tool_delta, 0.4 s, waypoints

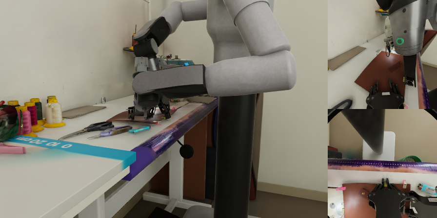R 15 209 975, 29 95 -10, -34 0 -94, 7. L -84 207 953, -13 49 86, 99 1 15, 44. Camera 224, 0 19 98, 100 0 0

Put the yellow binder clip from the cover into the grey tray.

R524500503500501499493 L496502500499499499500
